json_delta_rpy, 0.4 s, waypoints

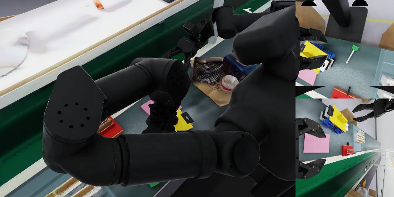R 422 -73 153, 1 83 -55, 100 -1 0, 75. L 194 172 155, -2 -19 -98, 97 23 -7, 42. Camera -56 497 862, 47 -44 -77, -69 -73 0

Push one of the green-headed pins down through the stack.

{"right": {"position": {"x": 0.1, "y": -0.3, "z": -0.3}, "rotation": {"roll": 0.0, "pitch": -0.1, "yaw": 0.0}}, "left": {"position": {"x": -46.6, "y": 80.2, "z": -56.7}, "rotation": {"roll": 0.6, "pitch": -2.7, "yaw": 38.4}, "grip": 0.50}}
